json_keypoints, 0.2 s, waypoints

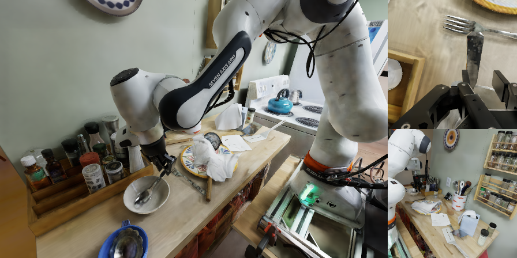R 387 414 83, 3 -27 -96, -97 -25 4, 35. Camera 21 644 473, 62 -63 -46, -70 -72 4
{"arm": {"points": [383.0, 446.3, 198.9, 413.8, 421.1, 82.4, 360.4, 407.1, 84.4]}}

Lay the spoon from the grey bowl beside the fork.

{"arm": {"points": [384.7, 440.0, 178.9, 419.5, 415.7, 63.3, 366.1, 401.3, 63.5]}}
